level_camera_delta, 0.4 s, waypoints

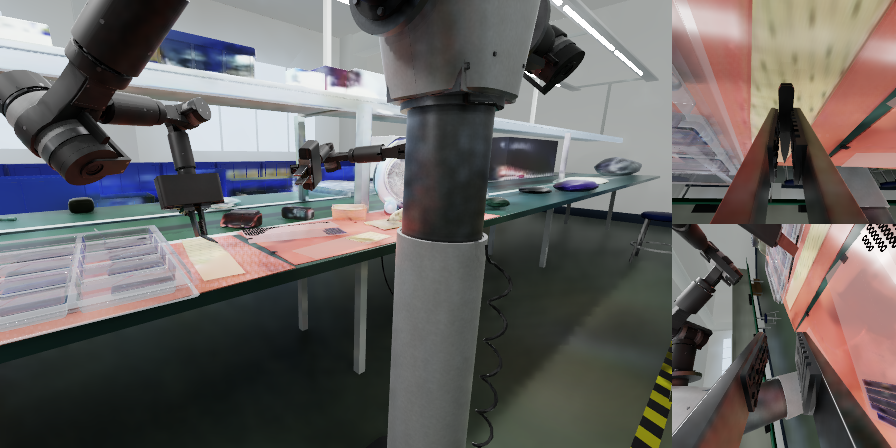R -112 69 973, -27 35 -90, 6 94 34, 22. L -333 184 759, 25 94 -24, 70 0 71, 9. Camera 237, 0 21 98, 100 0 0

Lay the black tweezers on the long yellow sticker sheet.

R500500500500500500501 L500520501500500500491
